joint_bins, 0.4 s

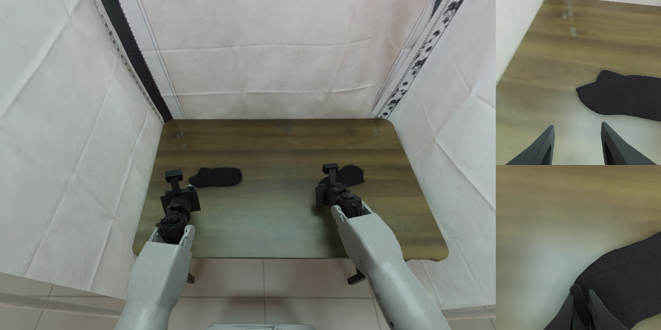R joints 2 -18 16 93 -24 -41 -12, 588 -206 21, 70 6 -71, 11 -99 3, 13. L joints -15 13 -6 -109 25 32 -25, 536 265 103, 83 15 -54, 19 -98 2, 39. Torso joints -240. Base. Head 0 56. Camera 160 58 797, 56 0 -83, 1 -100 0

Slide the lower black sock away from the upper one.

118 156 113 111 124 136 85 0 122 139 128 123 129 128 137 113 128 128 128 128 128 128
